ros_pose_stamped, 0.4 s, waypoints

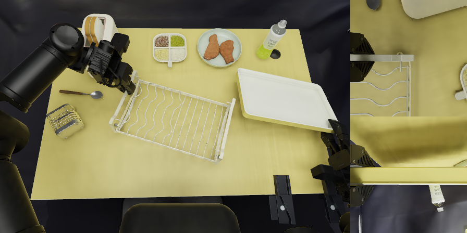R 372 -572 113, 95 -6 -32, 30 -21 93, 27. L 512 173 113, 4 -2 -100, -30 -95 0, 10. Camera 152 -2 870, 32 -1 -95, 0 -100 1
right_pose: {position: {x: 0.3718, y: -0.5719, z: 0.1129}, orientation: {x: 0.642, y: 0.497, z: 0.437, w: 0.386}}
right_gripper: {position: 0.0270}
left_pose: {position: {x: 0.5122, y: 0.1730, z: 0.1129}, orientation: {x: 0.988, y: -0.152, z: 0.022, w: 0.006}}
left_gripper: {position: 0.0103}

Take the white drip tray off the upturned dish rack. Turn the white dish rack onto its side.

right_pose: {position: {x: 0.3664, y: -0.5928, z: 0.0750}, orientation: {x: 0.616, y: 0.519, z: 0.380, w: 0.454}}
right_gripper: {position: 0.0000}
left_pose: {position: {x: 0.5122, y: 0.1731, z: 0.1129}, orientation: {x: 0.988, y: -0.152, z: 0.023, w: 0.005}}
left_gripper: {position: 0.0000}
